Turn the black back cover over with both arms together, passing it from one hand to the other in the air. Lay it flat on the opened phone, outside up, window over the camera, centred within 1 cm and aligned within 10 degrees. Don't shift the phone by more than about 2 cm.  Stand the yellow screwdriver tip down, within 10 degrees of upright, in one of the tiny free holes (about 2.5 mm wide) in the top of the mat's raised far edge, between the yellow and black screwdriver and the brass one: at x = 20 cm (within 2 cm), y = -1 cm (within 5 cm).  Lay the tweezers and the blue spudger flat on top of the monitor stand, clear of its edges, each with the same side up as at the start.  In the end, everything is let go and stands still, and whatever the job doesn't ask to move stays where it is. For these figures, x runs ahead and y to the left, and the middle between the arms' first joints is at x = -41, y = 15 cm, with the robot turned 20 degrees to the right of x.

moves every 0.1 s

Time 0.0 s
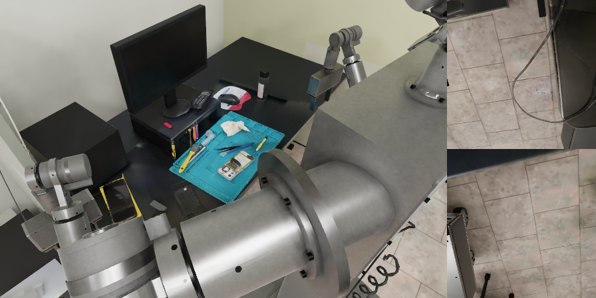C546 R604709523502600500577499564096e642690486 L394705353500600499575501566096e424690312

R489502498500496502500e494501497
R459506491499486506500e477502490
R422508478498474510500e456501481
R390505464498464515500e439497473
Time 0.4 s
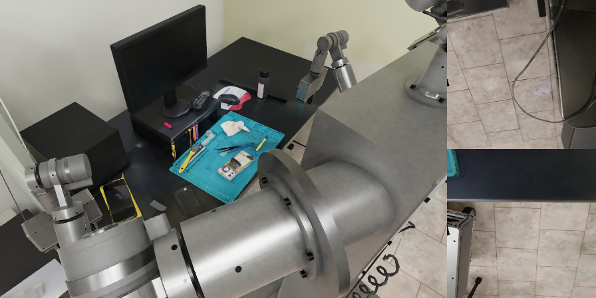C546 R580712517490600498555507583096e630690480 L394705353500600499575501566096e424690312

R370496450500458518500e430491465
R363483436503455520500e428485461
R369471427506457520500e434479460
R388466426507462519500e444477463
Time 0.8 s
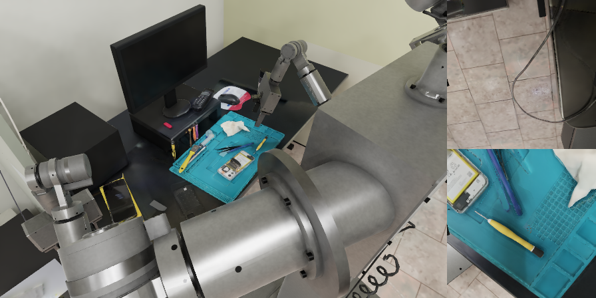C546 R524704491466593490491508599096e603684465 L394705353500600499575501566096e424690312

R416468436506470515500e458480469
R451478458504482509500e475486481
R482491484502494503500e491494493
R497498497
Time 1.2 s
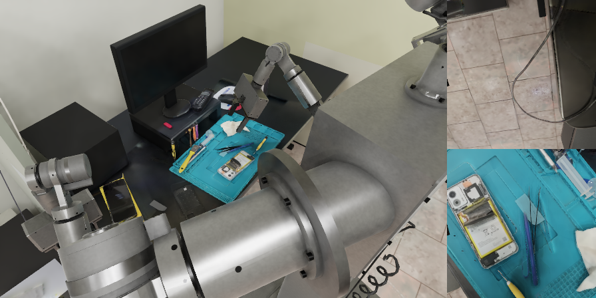C546 R506696477458590486469500595096e593679458 L394705353500600499575501566096e424690312

hold
hold
hold
R500501500499500500460
R500501500500500500460
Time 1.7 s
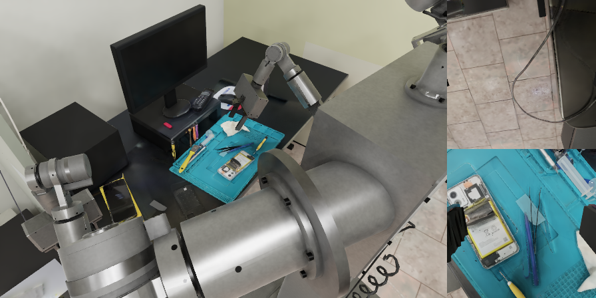C546 R506696477458590486469500595066e593679458 L394705353500600499575501566096e424690312

R500500500500500500460
R500500500500500500460
R500500500500500500478
R500500500500500500492
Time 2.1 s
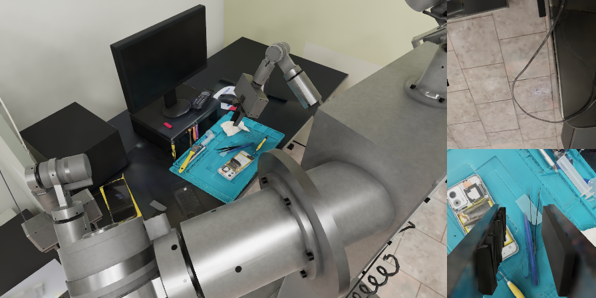C546 R506696477458590486469500595022e593679458 L394705353500600499575501566096e424690312

hold
hold
hold
R500503499499499501500e503502501
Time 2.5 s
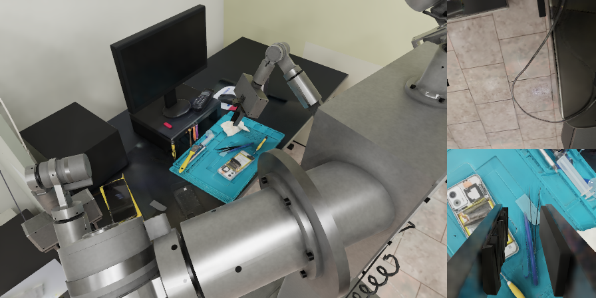C546 R506696477458590486469501595020e594679458 L394705353500600499575501566096e424690312

R500511499498496502500e509507502
R501522499498493504500e517512505
R502530497496491507500e526517507
R505536497495490508500e533520508
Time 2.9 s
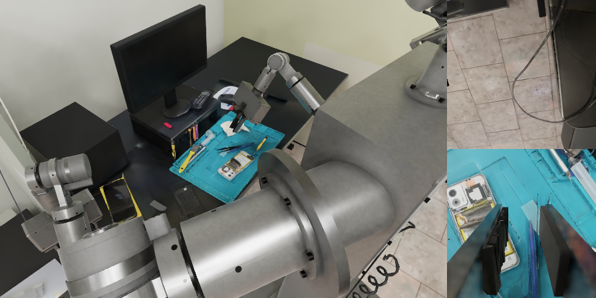C546 R506706475452585476458502591020e602684460 L394705353500600499575501566096e424690312

R509539499494491509500e538521509
R512539501493492511500e544521509
R516538505493495512500e548520509
R520536510493498512500e550518508
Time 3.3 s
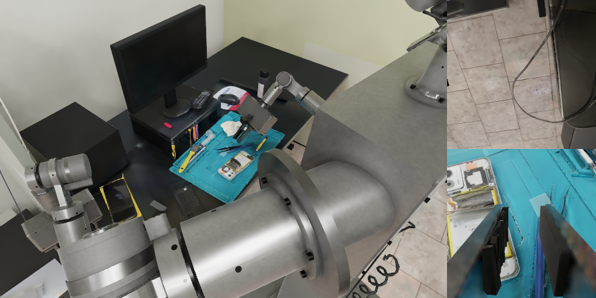C546 R510721476441572463449502586020e620693464 L394705353500600499575501566096e424690312

R523532514494500511500e549515508
R524528519495503510500e546511507
R523525521496504509500e542508505
R522520521497505507500e535505505
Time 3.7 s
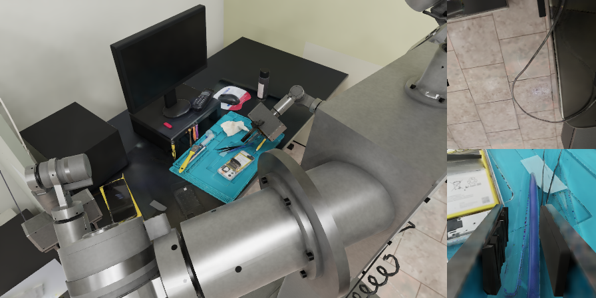C546 R519732484429559461452501588020e638697467 L394705353500600499575501566096e424690312

R518515518498504505500e526503503
R511509511499502502500e515501502
R504503504e506500501
hold
